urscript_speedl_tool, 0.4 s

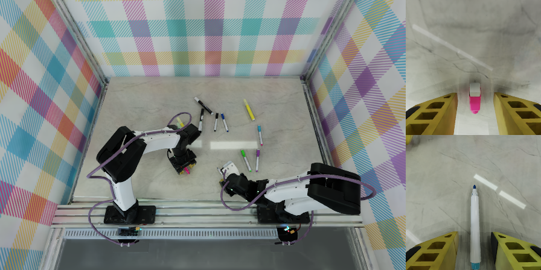R 91 938 321, -40 71 57, 81 -1 59, 33. L -88 937 367, 11 98 -17, 83 1 56, 37. Camera 952, -1 87 50, 100 1 0

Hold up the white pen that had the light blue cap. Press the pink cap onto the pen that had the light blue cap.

speedl(in_tool([0.000, -0.001, 0.000, 0.00, 0.00, 0.00]), a=5) # right
rq_move(255) # right
speedl(in_tool([0.000, 0.000, 0.000, 0.00, 0.00, 0.00]), a=5) # left
rq_move(255) # left
